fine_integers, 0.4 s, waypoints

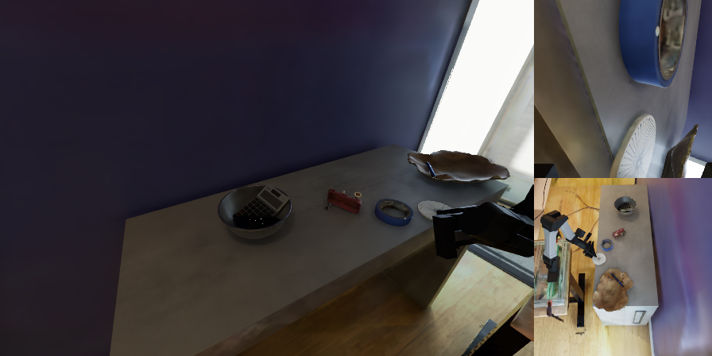R 275 104 15, 80 -33 -50, 47 -16 87, 39. Camera 129 759 431, 75 -41 -51, -50 -87 -3
27530,10427,1500,17836,12328,6787,3923

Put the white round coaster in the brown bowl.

27760,10595,1317,17958,12421,6865,4013
